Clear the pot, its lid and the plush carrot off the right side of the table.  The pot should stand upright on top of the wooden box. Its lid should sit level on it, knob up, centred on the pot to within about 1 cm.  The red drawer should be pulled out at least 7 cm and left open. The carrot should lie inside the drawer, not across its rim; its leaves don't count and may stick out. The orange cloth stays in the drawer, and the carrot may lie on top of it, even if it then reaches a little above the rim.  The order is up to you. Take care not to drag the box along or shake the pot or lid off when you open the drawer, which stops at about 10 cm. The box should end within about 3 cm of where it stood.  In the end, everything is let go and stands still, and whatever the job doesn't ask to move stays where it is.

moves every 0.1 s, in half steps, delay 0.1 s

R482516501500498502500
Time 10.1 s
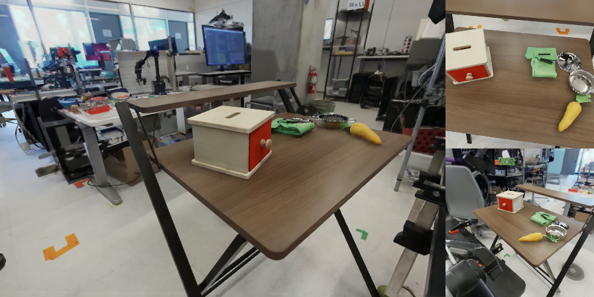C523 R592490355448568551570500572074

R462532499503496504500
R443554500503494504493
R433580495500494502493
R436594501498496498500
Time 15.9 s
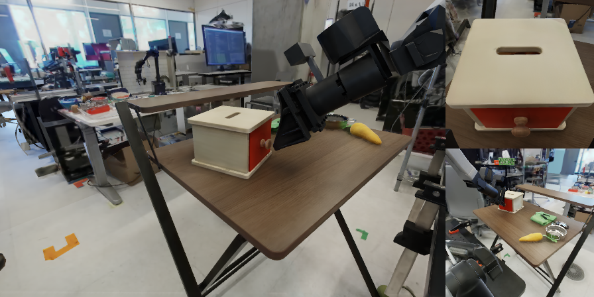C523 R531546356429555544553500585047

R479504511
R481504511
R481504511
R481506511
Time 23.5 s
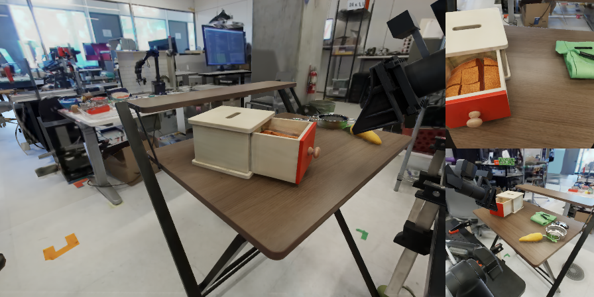C523 R570537353440553560571500571049

R561520548494530499500
R569524557493534497500
R574522564494538499506
R572524565494538499506
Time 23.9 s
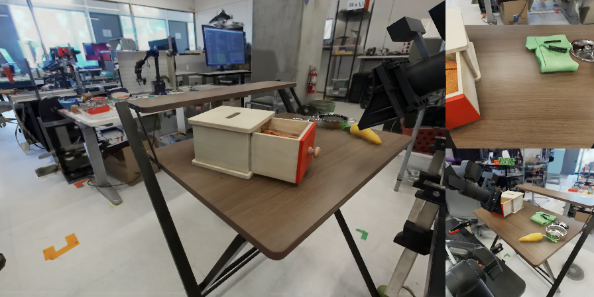C523 R578537361449554567580500560050

R571528561493538497500
R572530563493538497500
R570534563493538495500
R568534565492538497500
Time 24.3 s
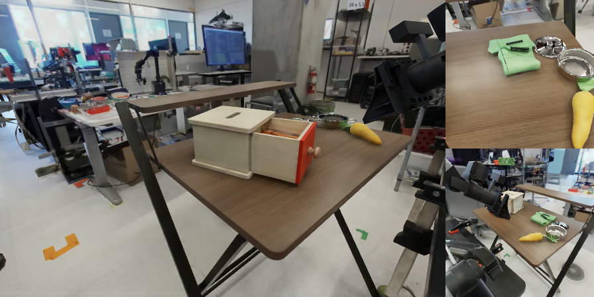C523 R589538371462554575590500545056

R560528564494536499505
R549520562496532501505
R540518553496528501500
R533518544496524499500
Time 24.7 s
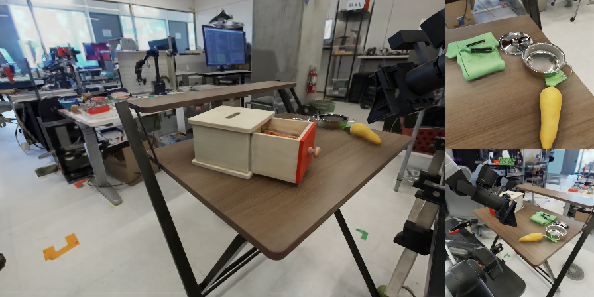C523 R599541380476556579596500529061

R527518537496520499500
R522518527496516499500
R521520523494514499500
R519520522494514499500
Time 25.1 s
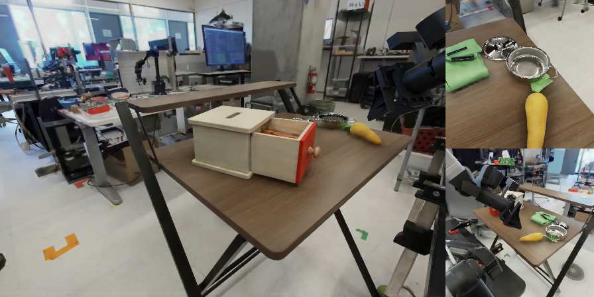C523 R602541384482555581598500522061

R517520522494514499500
R517520522494514499500
R519522520494512499500
R519522520494512499500
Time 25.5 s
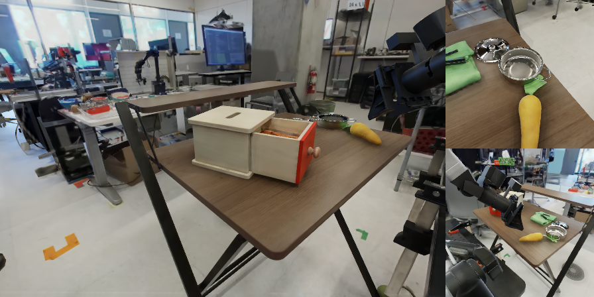C523 R604541386485556582598500518061

R514522516496510499500
R510520513496508499500
R505518509496506499500
R503516510496506501500
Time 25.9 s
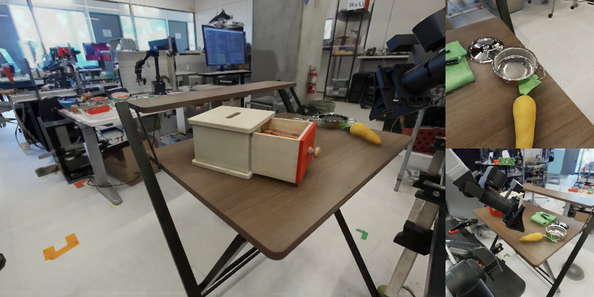C523 R606542387487556582599500516061

R503516510496506501500
R503516510496506501500
R505514507496506501500
R505508505
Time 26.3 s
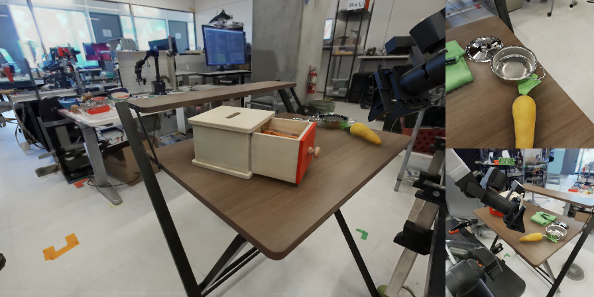C523 R606543388488557581599500514061

R502502502
hold
hold
hold
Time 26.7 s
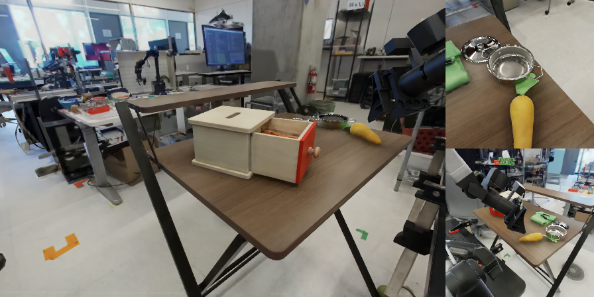C523 R606544389489558581599501512061

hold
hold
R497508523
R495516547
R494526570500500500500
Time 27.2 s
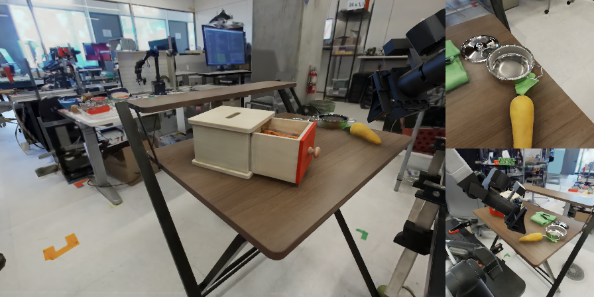C523 R606545390490558581599500512061

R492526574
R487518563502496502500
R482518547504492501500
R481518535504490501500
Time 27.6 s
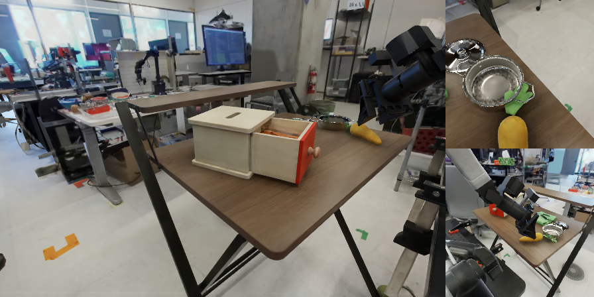C523 R607550401496560580600499506061

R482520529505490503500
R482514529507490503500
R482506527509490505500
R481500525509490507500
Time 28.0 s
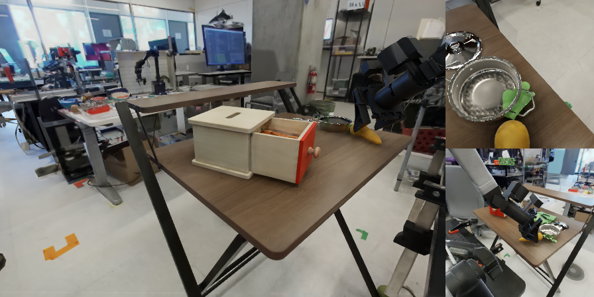C523 R607555403496562579600497507061

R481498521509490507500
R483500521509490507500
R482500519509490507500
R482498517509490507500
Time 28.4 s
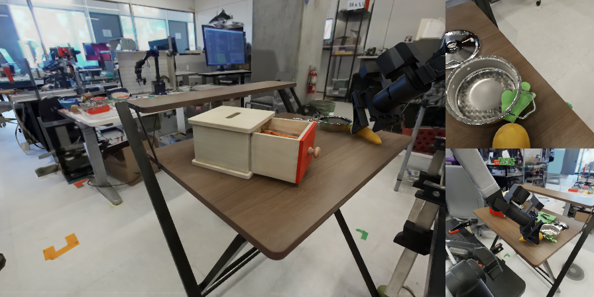C523 R607558404496561579600498506061

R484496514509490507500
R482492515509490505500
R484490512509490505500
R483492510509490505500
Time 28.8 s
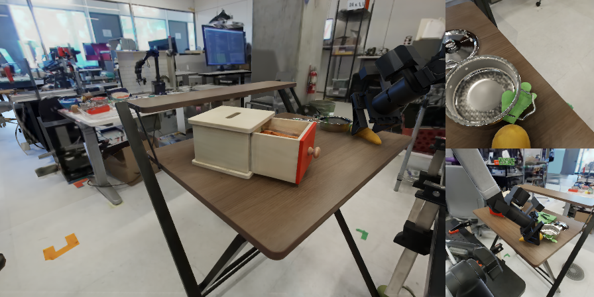C523 R607559405496561579600498506061

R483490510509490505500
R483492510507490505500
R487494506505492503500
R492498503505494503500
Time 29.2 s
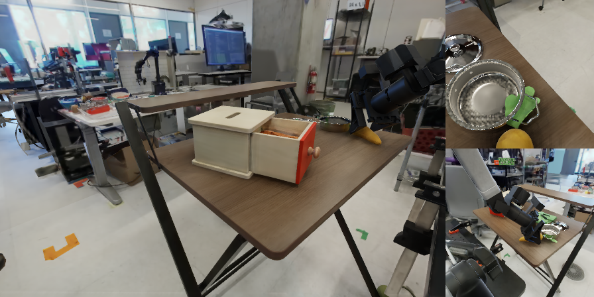C523 R606558406494559581600499509061

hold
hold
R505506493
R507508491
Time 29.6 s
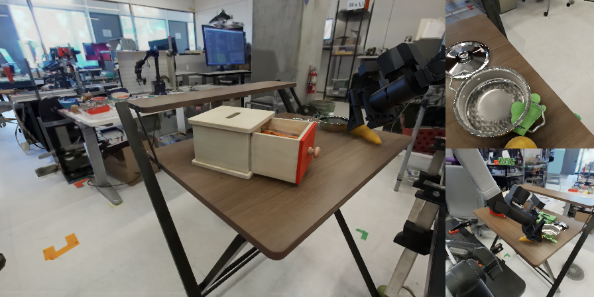C523 R605556408490556582599501511061

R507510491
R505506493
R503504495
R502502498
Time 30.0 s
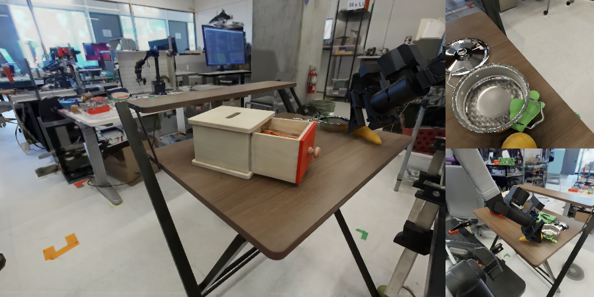C523 R605557407491557582599500511061

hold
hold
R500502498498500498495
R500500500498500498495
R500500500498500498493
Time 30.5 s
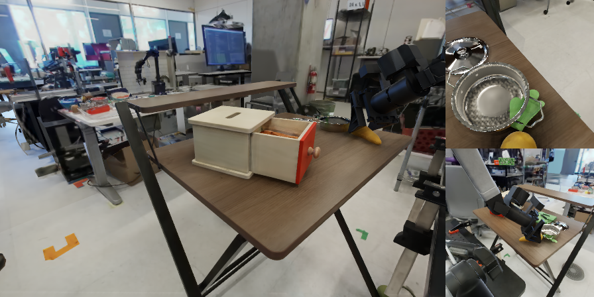C523 R605557407491557582599500511056

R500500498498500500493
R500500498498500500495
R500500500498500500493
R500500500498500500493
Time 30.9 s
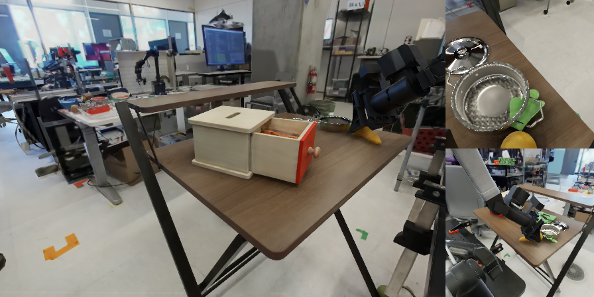C523 R605557406491557581599500511046

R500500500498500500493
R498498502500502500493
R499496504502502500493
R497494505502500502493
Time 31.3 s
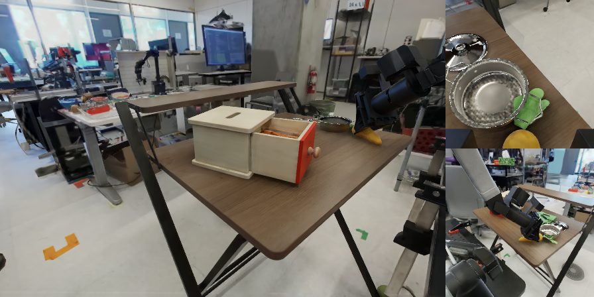C523 R606558406491558581599500511031

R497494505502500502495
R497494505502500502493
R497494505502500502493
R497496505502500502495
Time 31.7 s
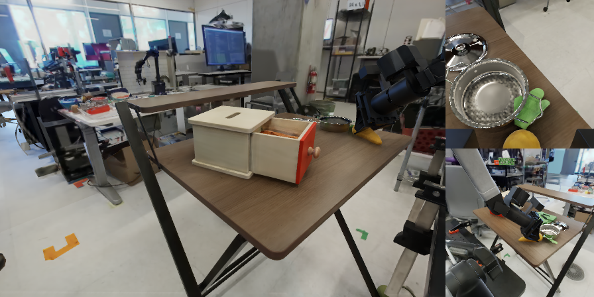C523 R606558406491558581599500511029

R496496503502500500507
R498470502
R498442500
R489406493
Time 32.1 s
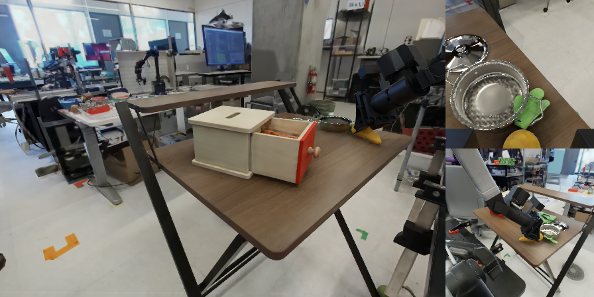C523 R606558406491559580599499511029

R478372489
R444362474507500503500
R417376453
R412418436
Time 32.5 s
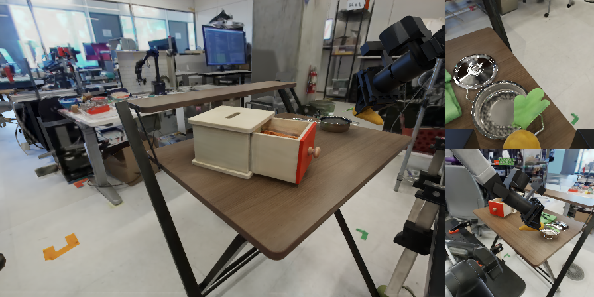C523 R601541406489557582599501512029

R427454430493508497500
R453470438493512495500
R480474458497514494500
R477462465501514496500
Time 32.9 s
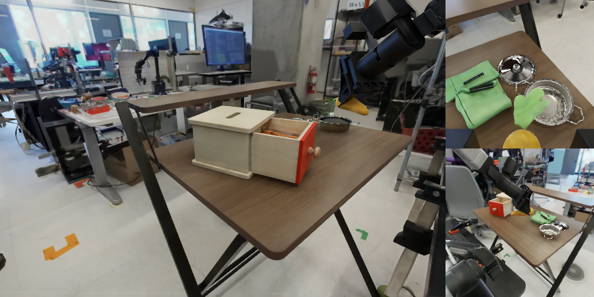C523 R584535396486559580599501517029

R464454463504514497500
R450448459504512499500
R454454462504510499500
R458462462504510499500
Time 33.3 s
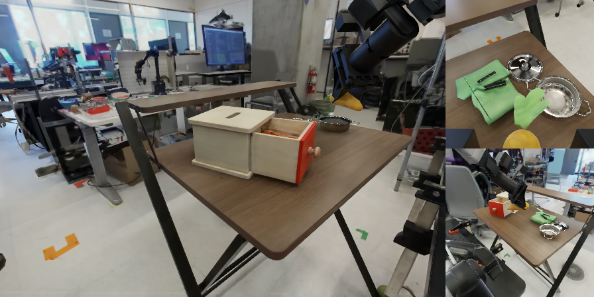C523 R576530390488559580599501515029

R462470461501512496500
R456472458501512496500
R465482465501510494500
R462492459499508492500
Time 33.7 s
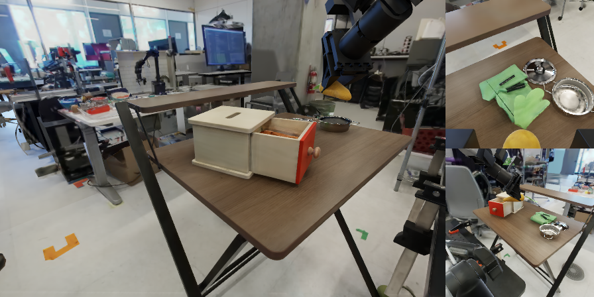C523 R566522385487557581599504514029

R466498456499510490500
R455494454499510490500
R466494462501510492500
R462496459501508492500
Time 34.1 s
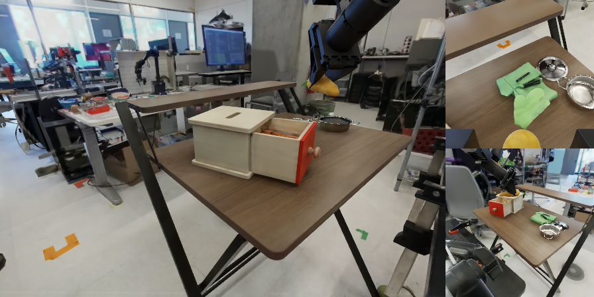C523 R556519379487558581599503513029

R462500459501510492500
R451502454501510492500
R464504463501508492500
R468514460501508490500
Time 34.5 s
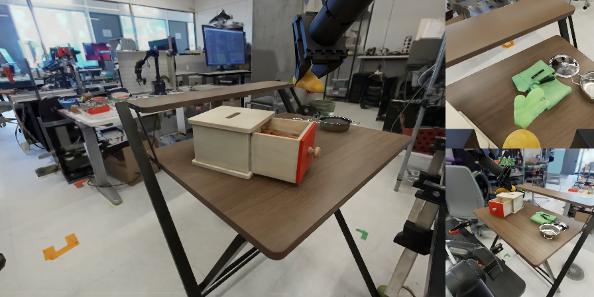C523 R546517373487558581599504513029

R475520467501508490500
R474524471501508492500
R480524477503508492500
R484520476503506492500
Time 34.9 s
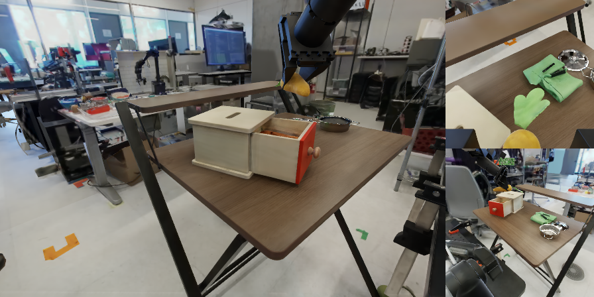C523 R539518368488559580599503512029

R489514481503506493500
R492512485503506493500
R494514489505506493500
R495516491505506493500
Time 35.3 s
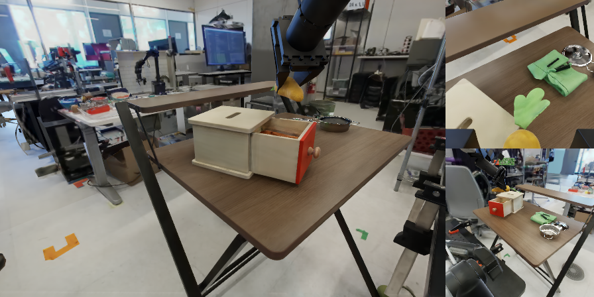C523 R535519366489559580599503511029

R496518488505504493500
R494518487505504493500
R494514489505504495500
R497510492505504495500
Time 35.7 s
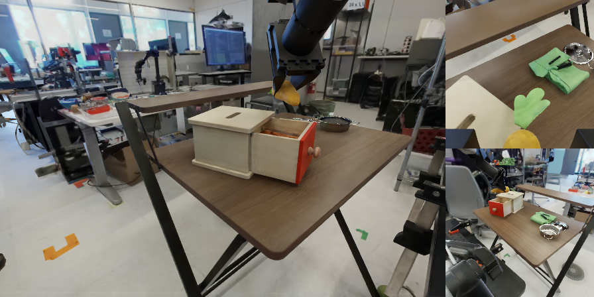C523 R533521364490559580599502511029

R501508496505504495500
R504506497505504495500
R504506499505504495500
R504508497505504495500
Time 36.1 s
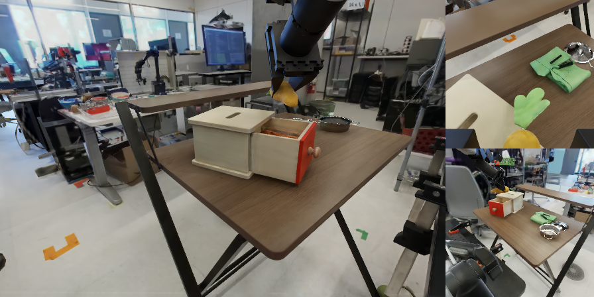C523 R533521364491559580599502510029

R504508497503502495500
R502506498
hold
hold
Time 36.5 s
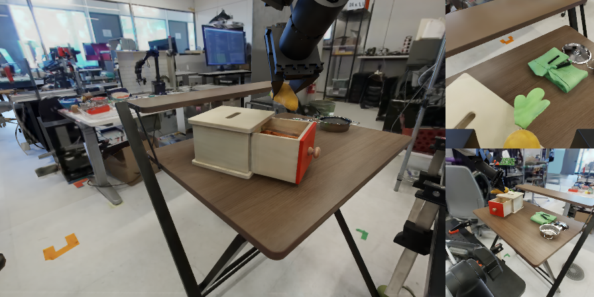C523 R533522363492558581600500509029

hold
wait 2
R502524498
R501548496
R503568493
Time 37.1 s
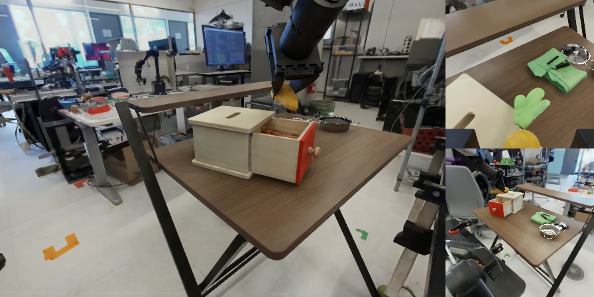C523 R533523364493558581600499509029

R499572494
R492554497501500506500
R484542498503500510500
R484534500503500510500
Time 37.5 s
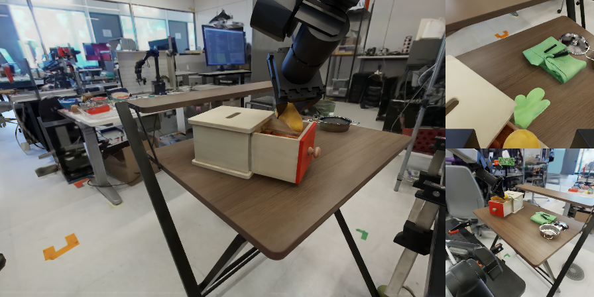C523 R536532363495559580600496509029

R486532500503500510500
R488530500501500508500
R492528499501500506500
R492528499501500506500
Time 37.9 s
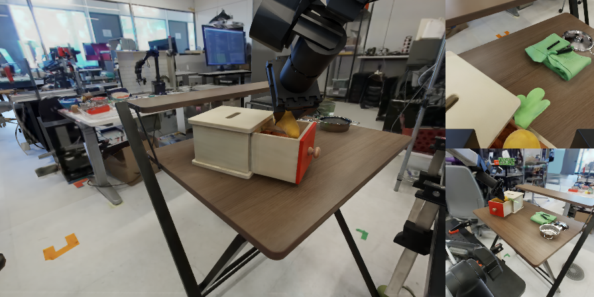C523 R535535363495559581600497509029

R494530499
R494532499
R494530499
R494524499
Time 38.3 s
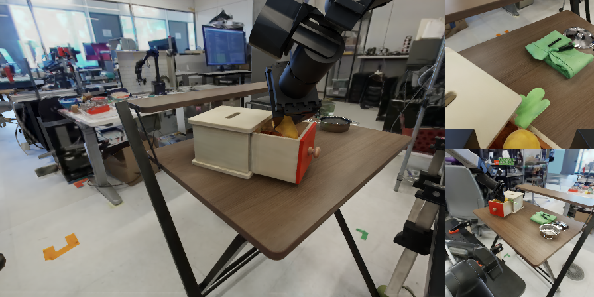C523 R535538363495559581600498508029

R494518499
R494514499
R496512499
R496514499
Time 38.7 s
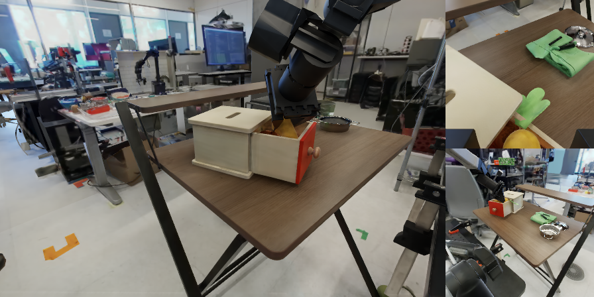C523 R534539363494559581600498508029

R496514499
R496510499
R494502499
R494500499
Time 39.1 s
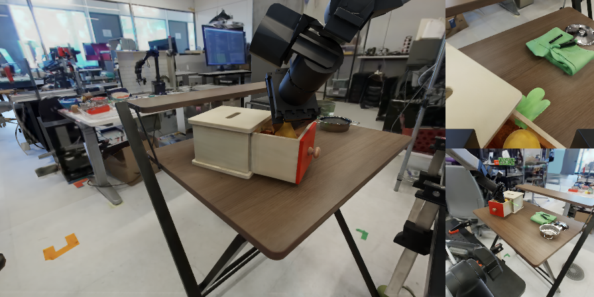C523 R534541363494558581600499508029

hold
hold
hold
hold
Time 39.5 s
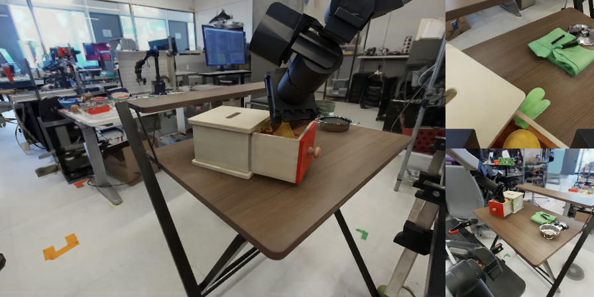C523 R533540363493558581600500509029

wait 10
R502500500500498498514
R502500500500498498513
R502500500500498500507
hold
R498496500
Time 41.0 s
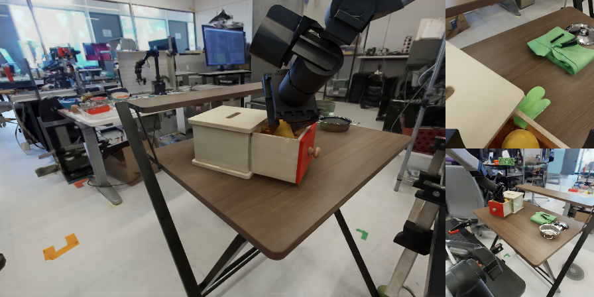C523 R534541362493558581600499509041

R498494500
R498494500
R501466496
R505438493
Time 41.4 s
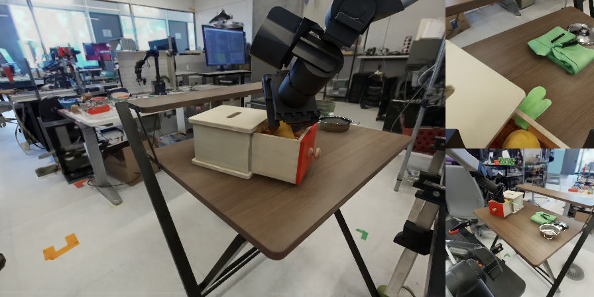C523 R534542362493558581600499509041

R508400487
R512364482
R531352502501494504500
R550350523503486508500
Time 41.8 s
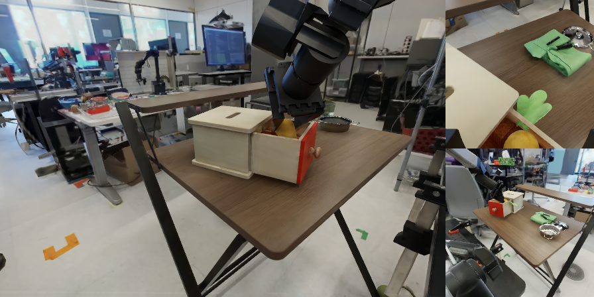C523 R536535361494559581599497510041

R571392542503484506500
R575438562503482504500
R565476576503482504500
R536488557501484504500
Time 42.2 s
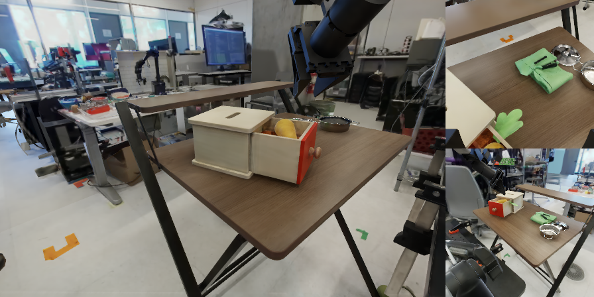C523 R548523366489559580599497515041

R525484551503480508500
R519470552506478513500
R532468558506476515500
R524460555508482515500
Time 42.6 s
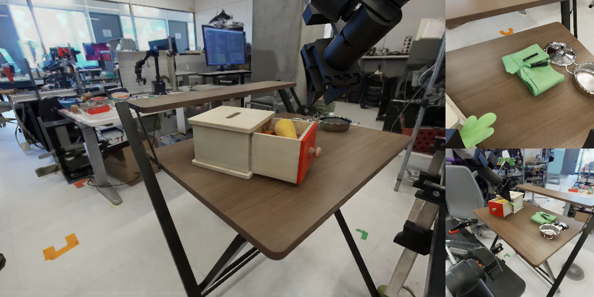C523 R557529373486562577597494523041

R525462563508482515500
R525466561510478515500
R535472562508476513500
R528468555510480513500
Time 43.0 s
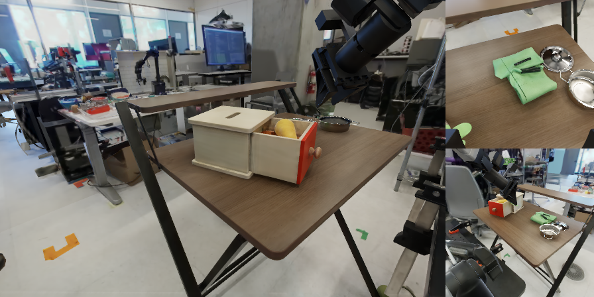C523 R565531381480562575596496529041

R529466559510480513500
R527466559512478512500
R535470564510476511500
R530466556510480511500
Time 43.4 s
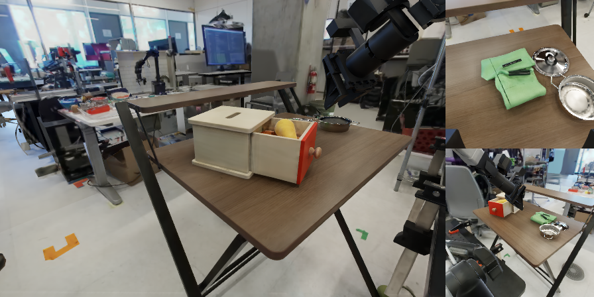C523 R574534388474563573593498536041

R532468558512480510500
R532472556511476508500
R539478561511474508500
R534476554509480507500
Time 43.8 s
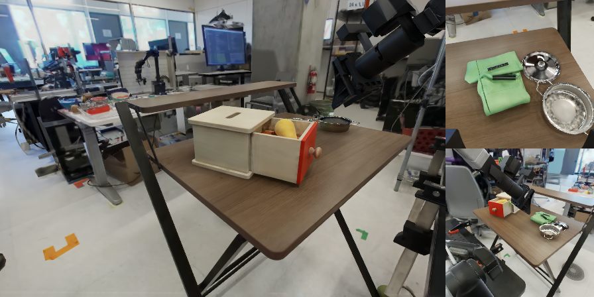C523 R582535396468562571591499542041

R536482555509480507495
R536494553507476505495
R543502561507474503500
R538506553506480501500
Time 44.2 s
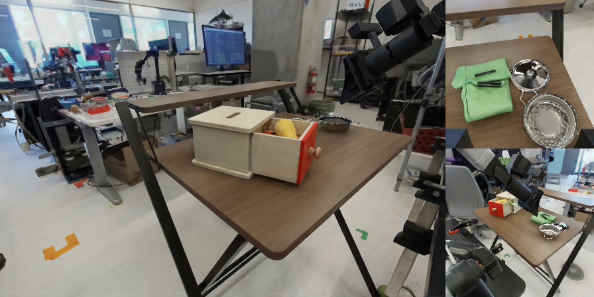C523 R590534404461560570587501549035

R538508557504480501500
R533500562507476503500
R539494575509474505500
R536490566510480503500
